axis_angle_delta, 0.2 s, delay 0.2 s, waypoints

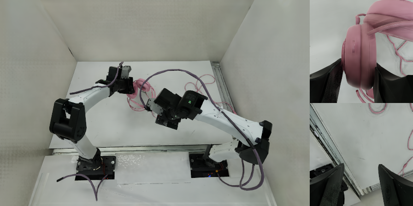R 166 -97 221, 31 21 -93, 92 -30 24, 59. L 412 136 119, 59 -36 -72, -30 -93 21, 45. Camera -121 -4 857, 51 -2 -86, -2 -100 0

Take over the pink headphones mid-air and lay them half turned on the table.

right position: 0.2 -0.3 -0.7; rotation: -0.52 0.20 -0.83 2.1; gripper: 6.0
left position: 2.4 2.8 0.5; rotation: -0.09 -0.11 0.99 17.7; gripper: 0.0
